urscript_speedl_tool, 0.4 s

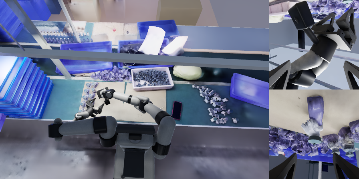R -279 1175 619, -17 77 62, -92 10 -38, 57. L -286 1084 474, 50 23 84, -86 1 51, 85. Camera 1290, 0 88 48, 100 0 0

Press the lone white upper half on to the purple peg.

speedl(in_tool([0.002, 0.000, 0.001, 0.00, 0.00, 0.00]), a=5) # right
rq_move(91) # right
speedl(in_tool([0.000, 0.000, 0.000, 0.00, 0.00, 0.00]), a=5) # left
rq_move(12) # left
